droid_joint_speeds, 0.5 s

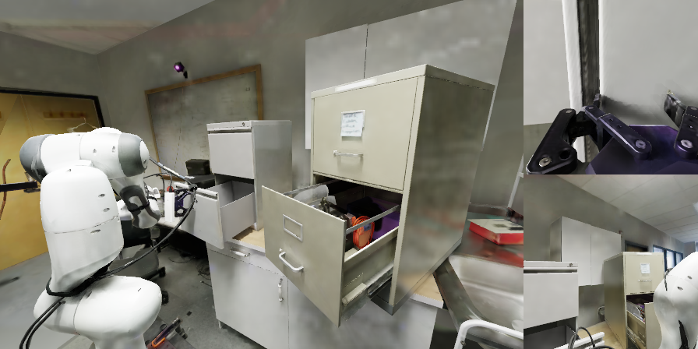R joints 25 4 28 -132 -105 115 45, 524 359 272, 97 -16 -17, -17 2 -98, 81. Camera -86 -492 638, 81 53 -24, 54 -84 -5

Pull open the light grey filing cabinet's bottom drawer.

[-0.03, -0.19, -0.02, 0.00, 0.14, 0.18, -0.18, 0.08]
